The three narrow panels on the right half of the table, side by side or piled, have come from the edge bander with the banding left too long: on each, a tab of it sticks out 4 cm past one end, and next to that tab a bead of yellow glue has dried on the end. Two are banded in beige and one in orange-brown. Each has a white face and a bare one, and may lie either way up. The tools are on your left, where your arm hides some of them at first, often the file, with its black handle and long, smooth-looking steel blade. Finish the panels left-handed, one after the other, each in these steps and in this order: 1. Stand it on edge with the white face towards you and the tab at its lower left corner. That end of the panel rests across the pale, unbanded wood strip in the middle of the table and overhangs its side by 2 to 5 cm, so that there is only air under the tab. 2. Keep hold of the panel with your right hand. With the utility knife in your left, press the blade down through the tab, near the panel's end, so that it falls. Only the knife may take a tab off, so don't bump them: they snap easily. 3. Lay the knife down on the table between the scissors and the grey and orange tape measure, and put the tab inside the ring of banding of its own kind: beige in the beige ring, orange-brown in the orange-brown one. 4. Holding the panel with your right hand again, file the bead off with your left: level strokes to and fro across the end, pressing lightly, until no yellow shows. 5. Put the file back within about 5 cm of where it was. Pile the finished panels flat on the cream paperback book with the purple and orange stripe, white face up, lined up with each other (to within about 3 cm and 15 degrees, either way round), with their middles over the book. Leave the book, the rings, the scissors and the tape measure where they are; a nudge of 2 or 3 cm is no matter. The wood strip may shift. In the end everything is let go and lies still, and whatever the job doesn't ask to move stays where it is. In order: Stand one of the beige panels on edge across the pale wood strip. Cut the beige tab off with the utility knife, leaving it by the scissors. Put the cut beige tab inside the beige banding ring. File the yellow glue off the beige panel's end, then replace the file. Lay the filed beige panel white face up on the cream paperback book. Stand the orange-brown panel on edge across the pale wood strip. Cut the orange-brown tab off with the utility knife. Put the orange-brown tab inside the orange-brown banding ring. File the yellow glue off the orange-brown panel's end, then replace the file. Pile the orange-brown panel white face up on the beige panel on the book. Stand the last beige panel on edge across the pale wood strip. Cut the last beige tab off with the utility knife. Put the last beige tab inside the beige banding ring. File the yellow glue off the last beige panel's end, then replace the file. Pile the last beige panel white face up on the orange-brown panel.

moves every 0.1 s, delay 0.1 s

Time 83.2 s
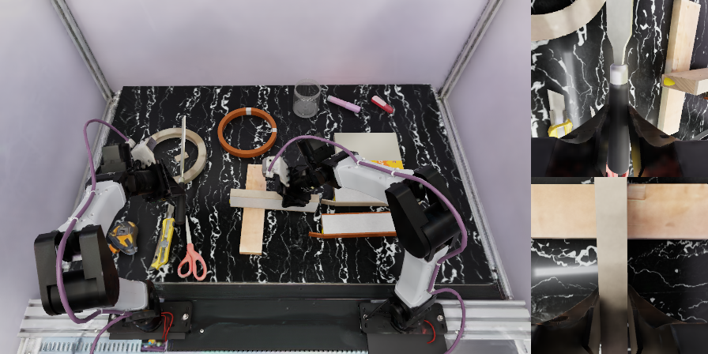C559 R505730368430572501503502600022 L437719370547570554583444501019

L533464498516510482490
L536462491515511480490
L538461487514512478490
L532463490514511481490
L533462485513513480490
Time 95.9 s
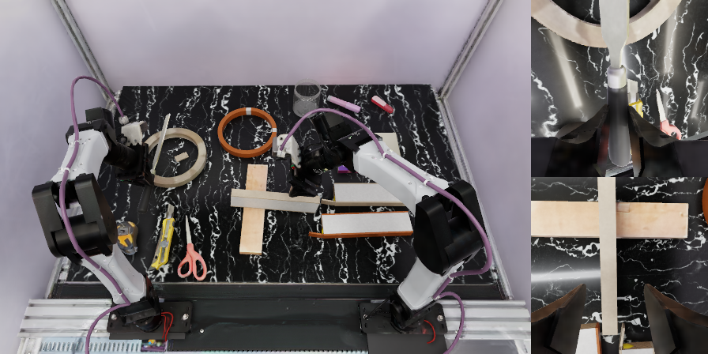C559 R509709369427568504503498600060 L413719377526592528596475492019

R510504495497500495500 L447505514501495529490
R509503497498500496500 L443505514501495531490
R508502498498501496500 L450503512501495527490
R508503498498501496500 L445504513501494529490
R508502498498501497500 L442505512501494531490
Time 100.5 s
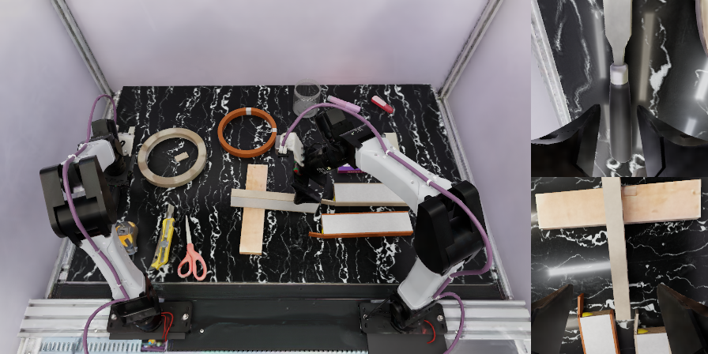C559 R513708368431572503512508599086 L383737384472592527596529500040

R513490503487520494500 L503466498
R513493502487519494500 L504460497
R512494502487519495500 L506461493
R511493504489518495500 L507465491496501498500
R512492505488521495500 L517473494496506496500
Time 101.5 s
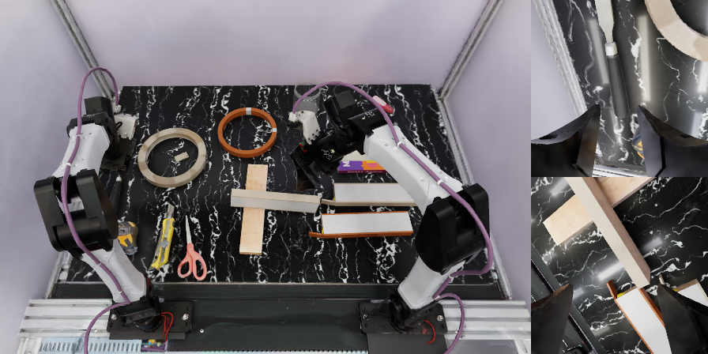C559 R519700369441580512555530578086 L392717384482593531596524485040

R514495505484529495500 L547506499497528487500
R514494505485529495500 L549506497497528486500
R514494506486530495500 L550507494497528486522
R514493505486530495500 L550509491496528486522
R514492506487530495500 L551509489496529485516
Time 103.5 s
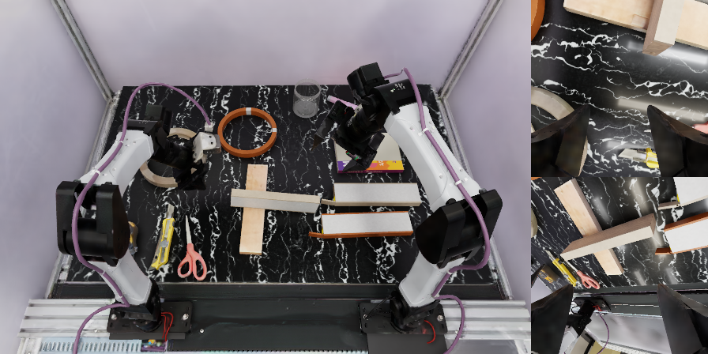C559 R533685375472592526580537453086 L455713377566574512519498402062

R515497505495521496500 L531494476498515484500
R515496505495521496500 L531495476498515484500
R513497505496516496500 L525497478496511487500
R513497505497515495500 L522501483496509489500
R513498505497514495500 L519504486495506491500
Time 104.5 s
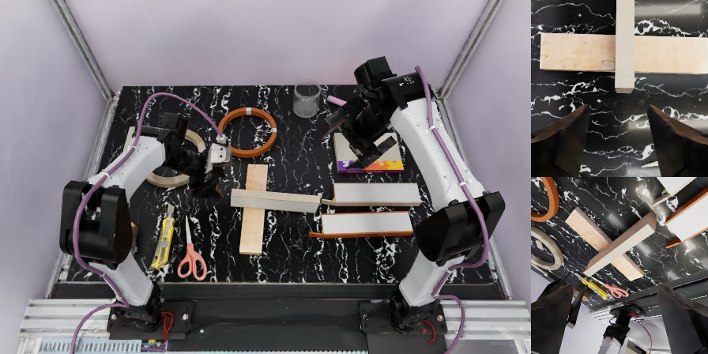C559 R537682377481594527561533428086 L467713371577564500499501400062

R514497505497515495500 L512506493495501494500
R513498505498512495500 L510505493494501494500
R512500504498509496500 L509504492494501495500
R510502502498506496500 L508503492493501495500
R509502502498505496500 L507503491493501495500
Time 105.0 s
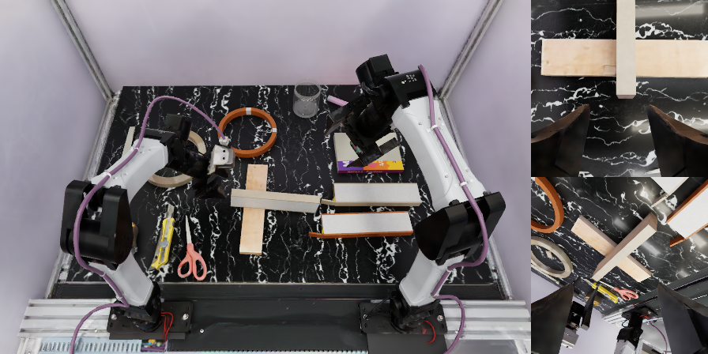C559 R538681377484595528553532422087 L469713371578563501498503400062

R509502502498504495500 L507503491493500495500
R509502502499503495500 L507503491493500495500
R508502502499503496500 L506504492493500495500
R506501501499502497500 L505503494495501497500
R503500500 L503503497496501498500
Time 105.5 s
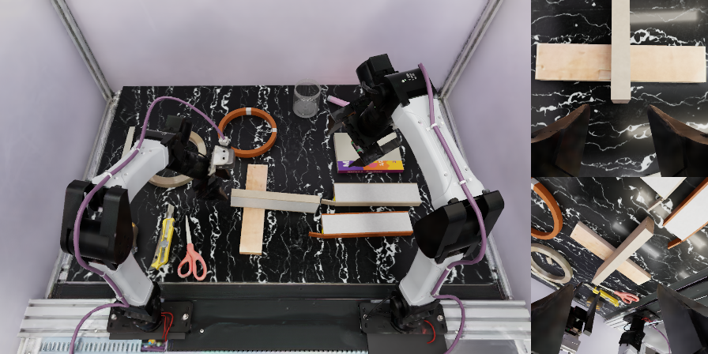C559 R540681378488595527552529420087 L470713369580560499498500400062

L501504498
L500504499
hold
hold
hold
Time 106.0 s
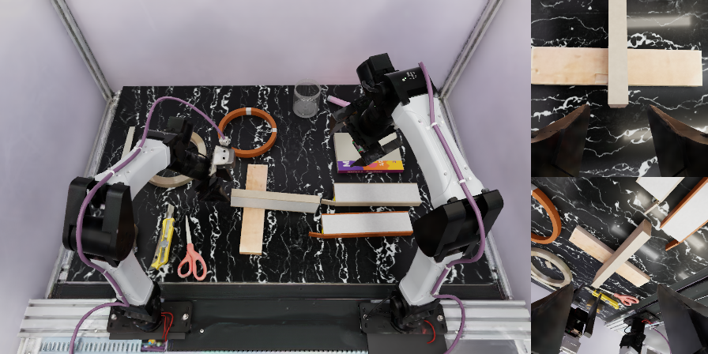C559 R541681378490596527551528419087 L471714369581559496498497400062

hold
hold
L499499502
L499499502
L499499502
L500498502
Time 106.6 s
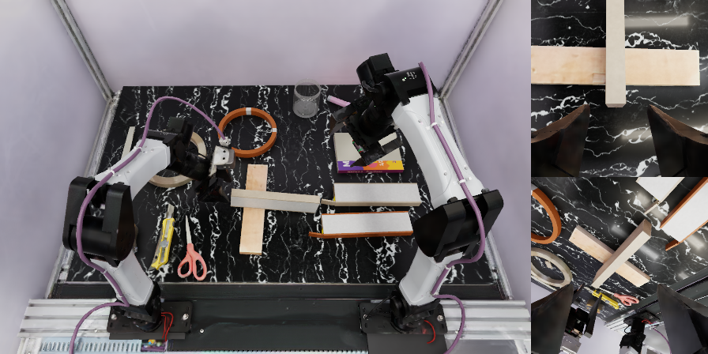C559 R541681378490596527551528419087 L471714368581559496498496400062

L500499502
L500499502
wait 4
L502510500501499500500
L505519501
L512531500501498501500
L518541498499497501500
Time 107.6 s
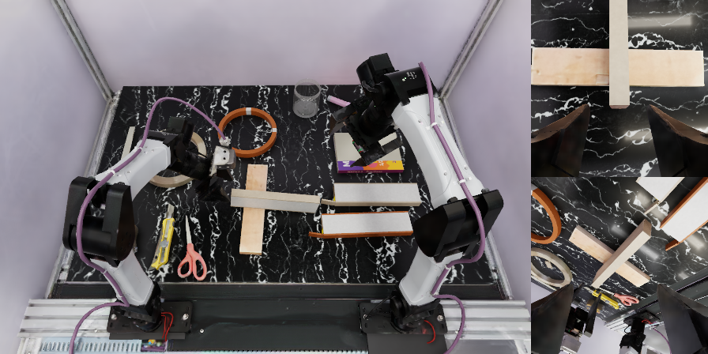C559 R541681378490596527551528419087 L472716369581559497497498400062

L520537499499497501500
L519529503500496501500
L513518507501495501500
L508512507502496501500
L503510504500496501500
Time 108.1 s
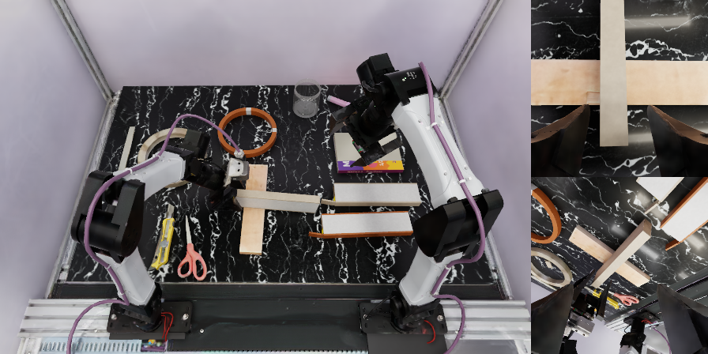C559 R541681378489596527551528419087 L479725368581558496497498400062

L499510501499496502500
L498510499498497502500
L498510498498497502500
L498510497498498502500
L498509497
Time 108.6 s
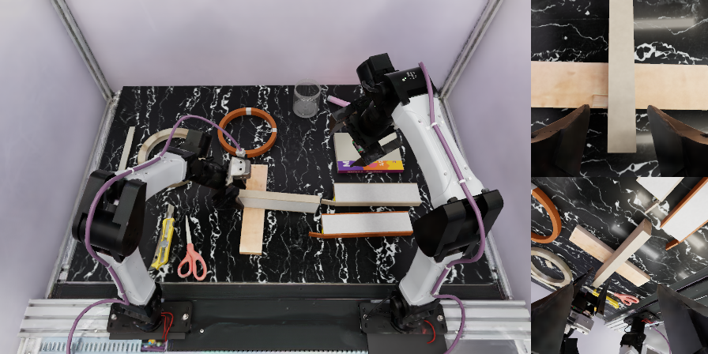C559 R541681378489596526551528419087 L480726369581558498498498400062

L499505499499499501460
L499502500500499500460
L500500501501499500460
L500500500500500500476
L500499500500500500478
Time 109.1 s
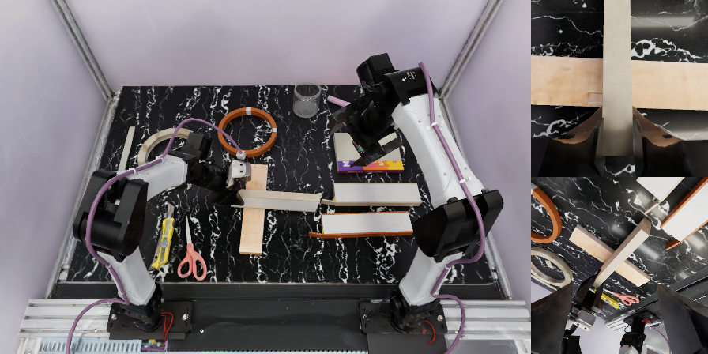C559 R541681378489596527551528419087 L479728368580559498500497400022

L499499500501500500479
L500499500501500500479
L499497500
L499496500
R499502500 L500482500
R497503500 L500468500
R488510500 L500453500
R480517500 L501439502501499499490
R480518499 L504442502502500497490
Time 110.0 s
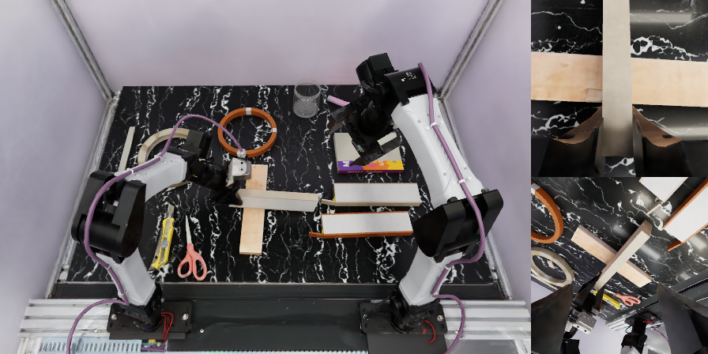C559 R540682378489596527551529419087 L478725368578562498501495400022

R475520500 L509451502497496494490
R473522503 L512463500492492492490
R474524503 L517473501486488491490
R475523503 L521475504484485489490
R487517505501503498500 L525476508484484487490
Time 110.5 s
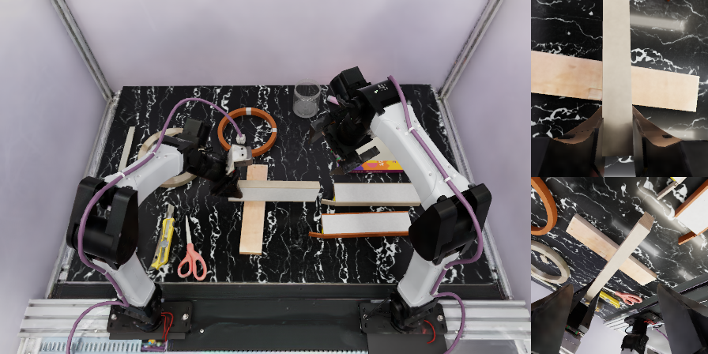C559 R528689377487596526553529420087 L479717368578562500511485402022

R496513506501503497500 L527477510484484485490
R502509505501503497500 L528480509483484484490
R503508503500502497500 L528483506481485484490
R503509502499502497500 L529483503480486483490
R503508501499502497500 L529480503480487482490
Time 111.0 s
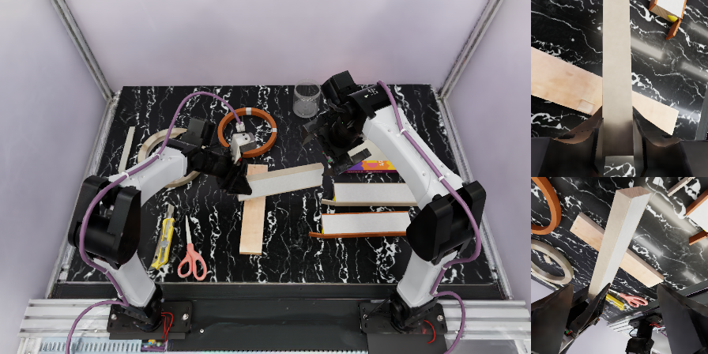C559 R526691378486595528551531420087 L485715370582558506532464413022

R503508500499501497500 L529477503480489481490
R502506500 L529474503480490480490
R501503500 L529473502480491480490
L528473500480491480490
L527471499480492480490
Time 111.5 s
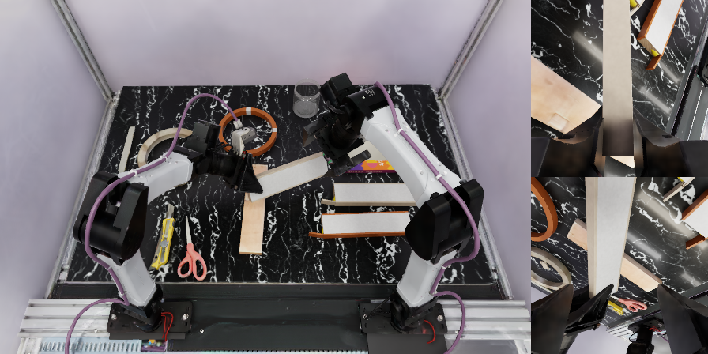C559 R526693378489596527551528419087 L492715371586550510543438435022

L526469499480493480490
L525468499481494480490
L523467499482496481490
L519470499488498484490
L516470499490500485490
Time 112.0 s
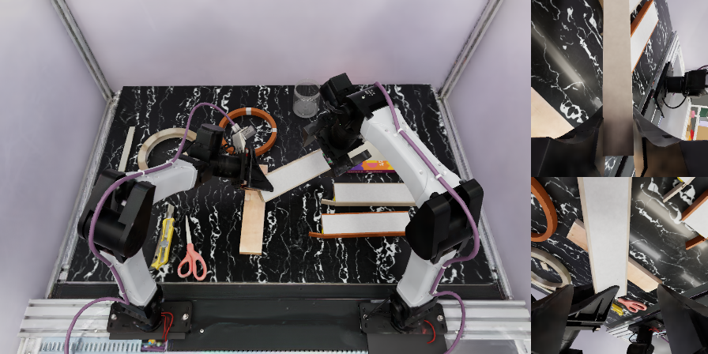C559 R526693378490596527551528419087 L498712370591541511542417463022

L514471498492500486490
L514472497491501486490
L512475497494502487490
L512475497495502488490
L511475497495502488490
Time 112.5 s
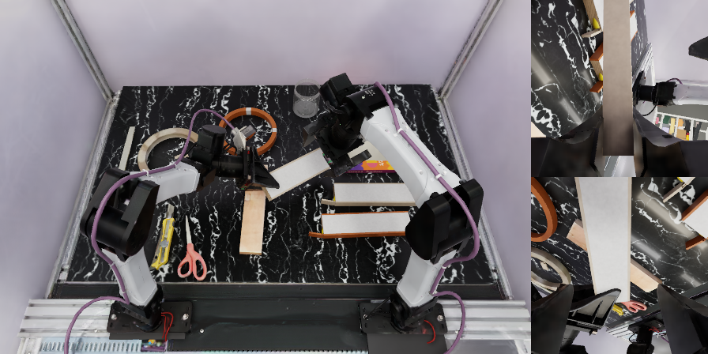C559 R526693378490596527551528419087 L501710370593535511537409482022

L509476498499503489490
L508477498502504490490
L506479499505505492490
L505480499506505493490
L504481498507506493490
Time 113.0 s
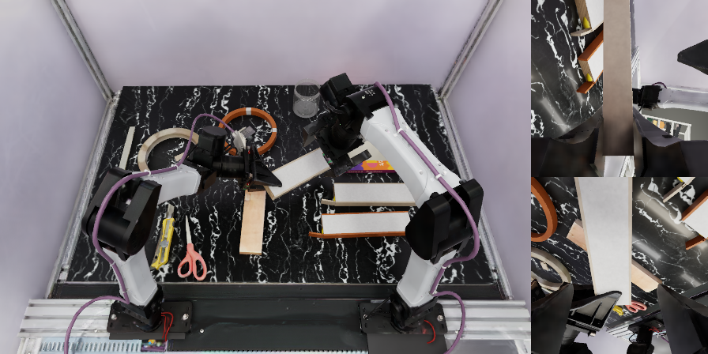C559 R526693378490596527551528419087 L503708370594532511533406491022

L504482498507506493490
L504483499507505494490
L503486500506504495490
L502489502505502497490
L502492502504501498490
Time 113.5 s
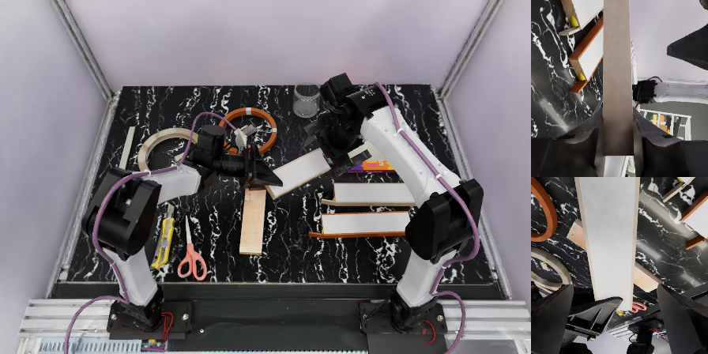C559 R526693378490596527551528419087 L504705369596527508528405486022

L501495503
L501496504
L501497503
L501498503
L500499502
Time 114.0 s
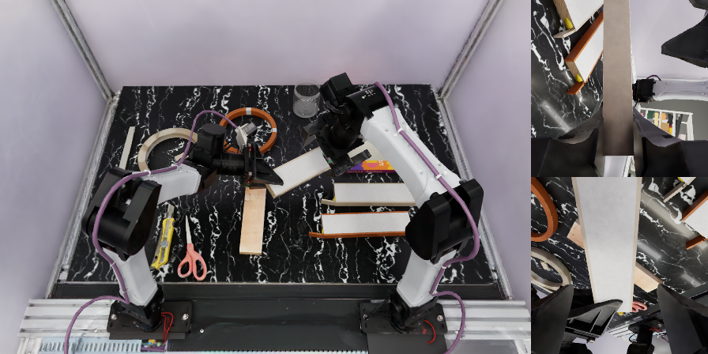C559 R526693378489596527551529419087 L504704369596525507526405484022

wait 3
R497509503
R494517507499499501500
R491525510
R490532512498498501500
R492529509498498501500
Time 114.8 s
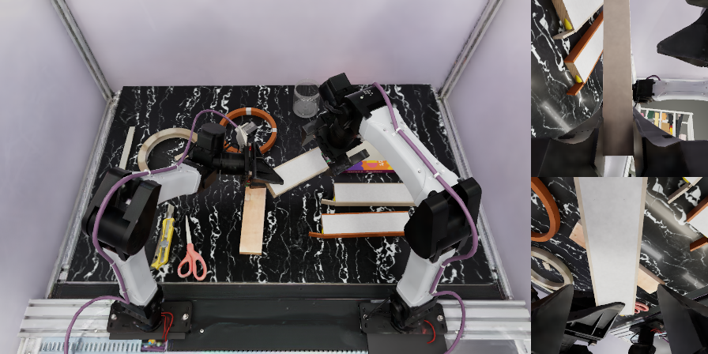C559 R525695380489596527551529419087 L504703369596525508526405483022

R494520506
R496512504
R498508502
R499508501
R499511500
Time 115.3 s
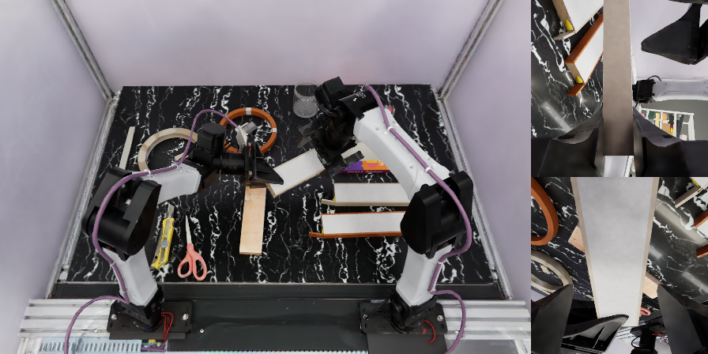C559 R524699382488596527551529419087 L504704369596525508526405483022

R498513500
R497516501
R496517502
R495518503
R496518503
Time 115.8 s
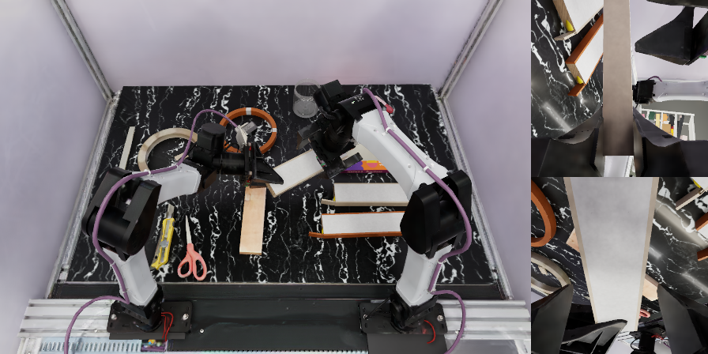C559 R523702382487596526552529419087 L504704369596525508527405483022

R496516503
R496515502
R496515502
R497515502
R498514502
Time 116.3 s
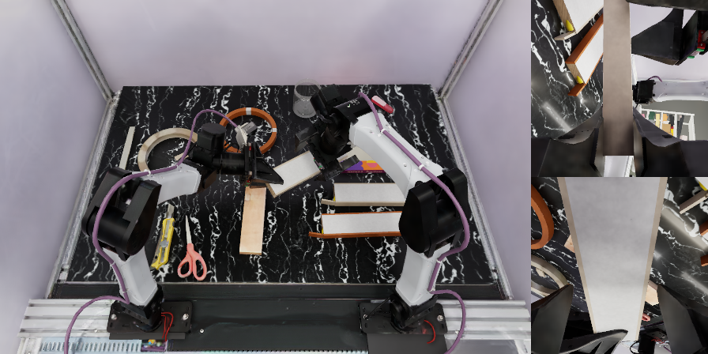C559 R522705382487596526552529420087 L504704369596526508527405483022

R499512501
R499509501
R499508500
R499508500
R499508499
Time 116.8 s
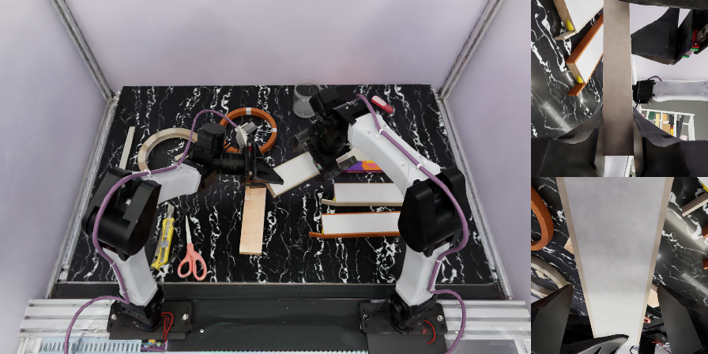C559 R522706383487596527552529420087 L504704369596526508527405483022

R500507499
R500505499
R500502500500501500460
R500500501500500500460
R500499500500500500460
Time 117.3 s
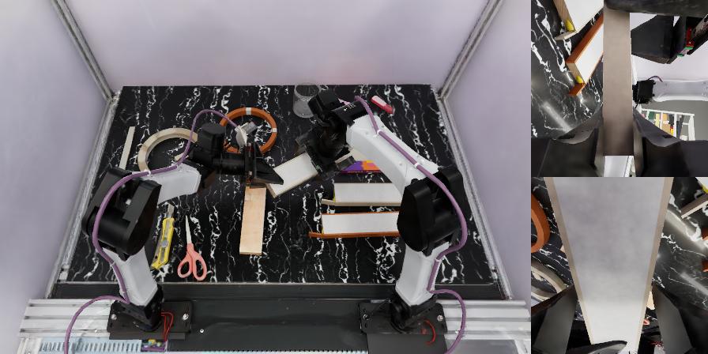C559 R522708383487596526552528420070 L504704369596526508527405483022

R501499500500500500460
R500499500500500500460
R500499500500500500460
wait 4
L500499500500500500540
L500499500500500500540
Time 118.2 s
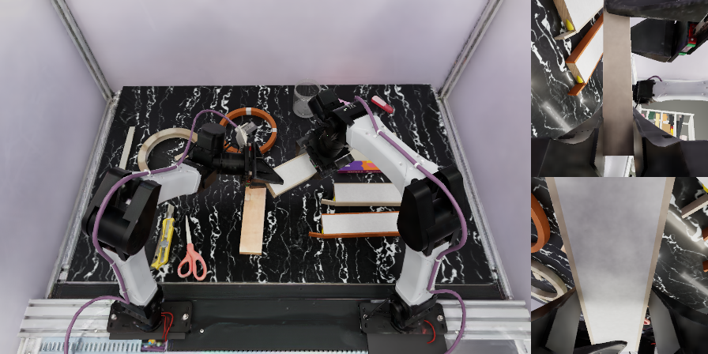C559 R522708383487596526552528420064 L504704369596526508527405483023

L500499500500500500537
R500497500 L500502500
R500495501 L500505500
R500496501 L500506500
R500496501 L500506499
R500496501 L500506500
R500496501 L500505500
R500496501 L490503499
R500496501 L480500498
R502496504500501500490 L467497496
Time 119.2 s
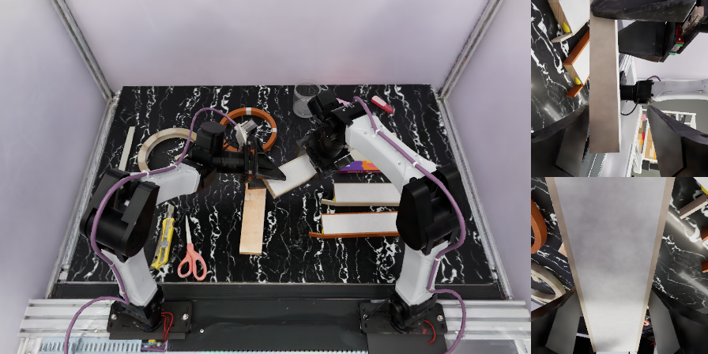C559 R522709383488596525553527419064 L504702369597525508526405481061

R505497507500503499490 L456493494
R507497510500503499490 L453490491
R514500520499507497490 L467496486501503503500
R524505530497510496490 L481504483502505505500
R533510538495514494490 L492510483503507506500
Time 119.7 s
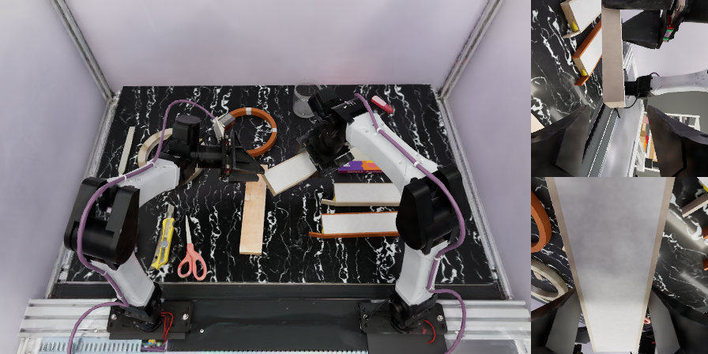C559 R522707384488596525552528419064 L491698371596525511527406478061

R541515539494516493490 L501511487506507507500
R543516534493516492490 L509508490510507507500
R542515530492515492490 L515509492513507508500
R533512521494512493490 L513510494510505508500
R535513519493512494490 L512512497510504509500
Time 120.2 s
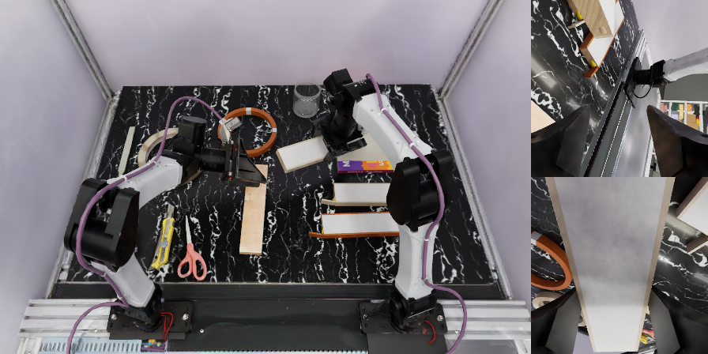C559 R534710399497597522539522410064 L493700367595530505530411466061

R539516516492512493490 L511514498511503509500
R544516520492514493490 L513517498512504510500
R539516517493512494490 L510517498509503509500
R541518512492512493490 L511517498509504509526
R542518509492512493490 L510519499510504510526
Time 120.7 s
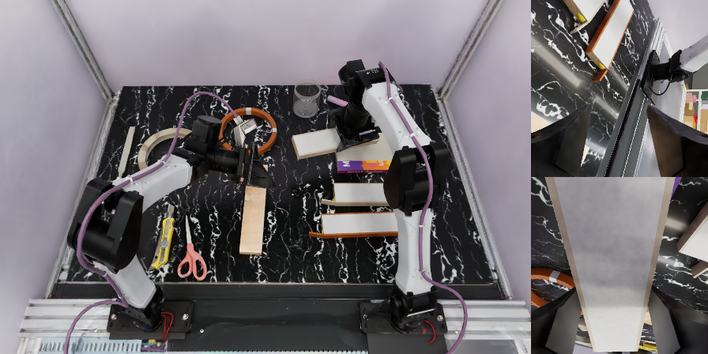C559 R545713408504598517527516405064 L499702365593536503533420450064

R546519512492513493490 L512520498511505511519
R540518508493511494490 L509519498508503510500
R544520506492512494490 L509518497509504510500
R545521502491512494490 L508519498510504510500
R548521504491513494490 L511519497511505511500
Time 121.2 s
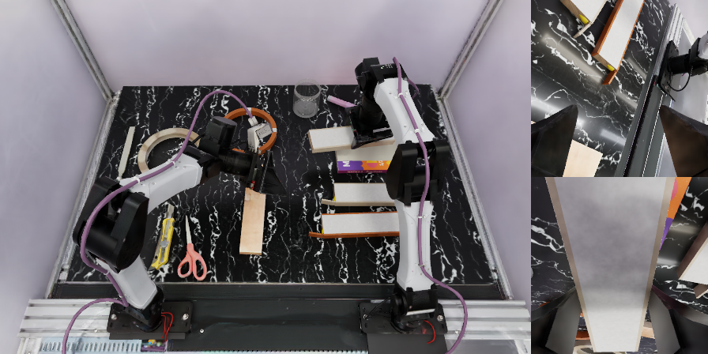C559 R558718413510599511516510402064 L504704364590543502535430437086

R540519502492511494490 L508517498508504509500
R536529497491509494490 L510519496511506510500
R530537493490508495490 L511520495514507512500
R522532493492506496490 L508518497512506511500
R517538494492505496490 L510518494514508512500
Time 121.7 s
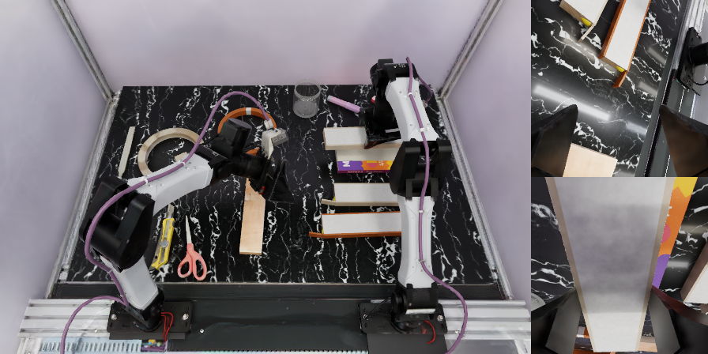C559 R569723416514599506506505400064 L509707362587549502533444424086

R514540495494503496490 L510519495515509513500
R511536496495503497490 L512521494518510514500
R510531496496502497490 L513521492520512515500
R510519499498502497490 L512521489520513515500
R510514499498502497490 L509519492519512514500
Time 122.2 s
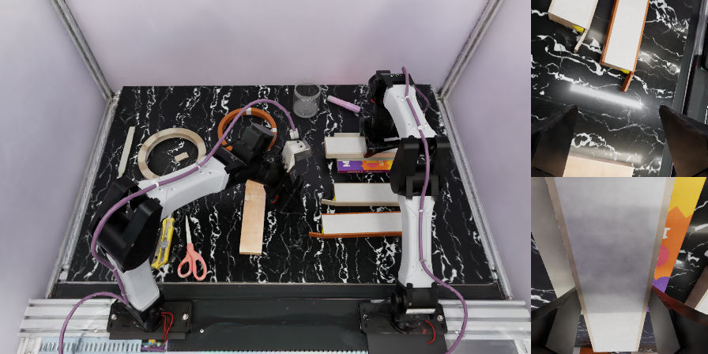C559 R570732415515599501504501400064 L516709359582558500525466409086

R510511497497502497490 L504517497515509512500
R510511495496502497490 L501516498513507511500
R510511494496502497490 L500515499511506511500
R510511494496502497490 L501514497510506510500
R509510495496502497490 L502513497510506510500
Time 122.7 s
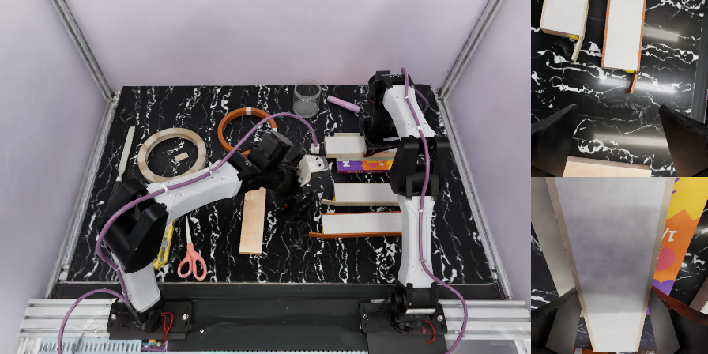C559 R571733416515599502504502400064 L521711356576565501514486402086

R508510495496502498490 L499513497507504508500
R505507495497501499490 L499513498506504508500
R502502497 L499512498507504508500
R501501497 L499512498506503508500
R501501497 L498511498504502507500
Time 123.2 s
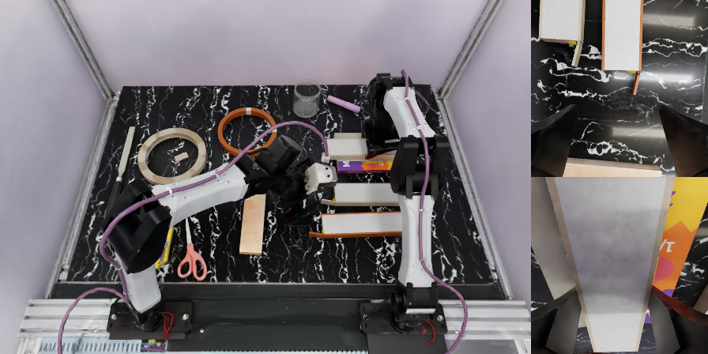C559 R572735415517599500503500400064 L523712354573568502507496400086

R501501497 L496510500501500506500
R501501497 L495510502500499505500
R501501497 L495510501499499505500
R501500497 L495510501499499504500
R501500497 L495509501499498504500
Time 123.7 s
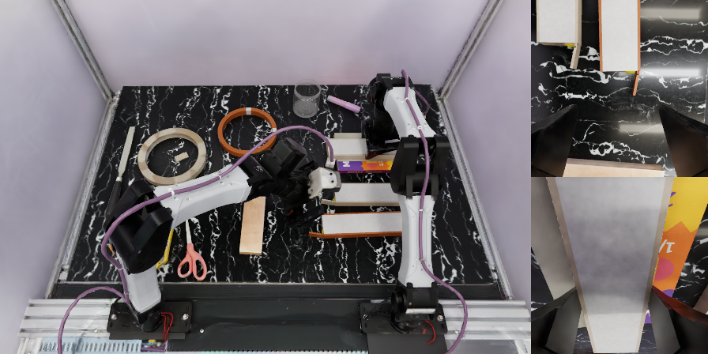C559 R572736415517599501503500400064 L523713354571570502504499400086

R501500498 L497506500
R501500498 L498503500
R500500498
R500500498
R500500498
